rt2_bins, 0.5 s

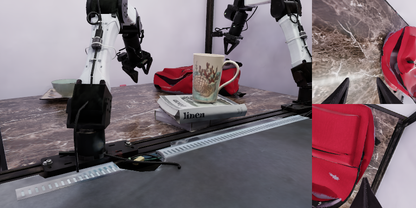R 464 -450 171, 31 13 -94, 36 -93 -1, 0. L 440 46 99, 35 -39 -85, 17 -87 47, 60. Camera -552 563 269, 83 -49 -25, -51 -86 -1

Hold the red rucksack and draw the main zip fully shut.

0 159 108 89 125 128 117 255 128 128 128 128 128 128 90
